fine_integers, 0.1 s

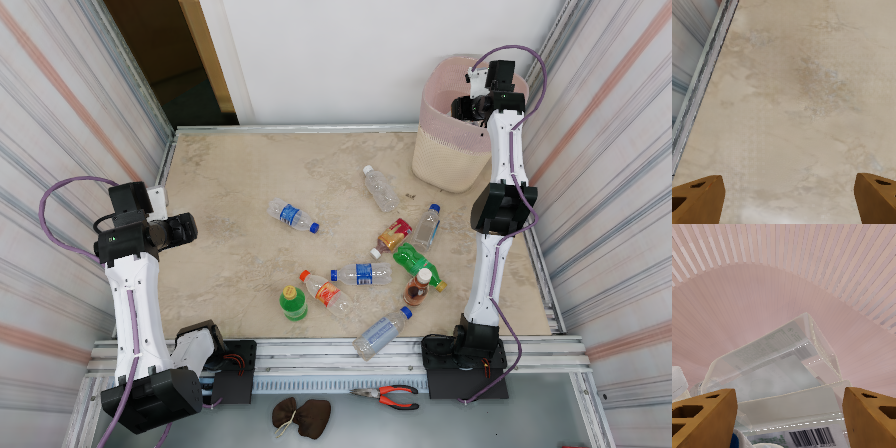R 633 -374 215, 72 2 -69, 11 -99 8, 51. L 230 377 238, 54 17 -83, 30 -95 0, 63. Camera -166 0 962, 49 0 -87, -1 -100 -1
63292,-37388,21508,28539,2067,12135,5110,23050,37715,23753,-28861,-4407,-8863,6291

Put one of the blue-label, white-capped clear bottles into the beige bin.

63836,-37619,23836,27742,1577,12874,5160,23038,37708,23742,-28868,-4392,-8844,6416
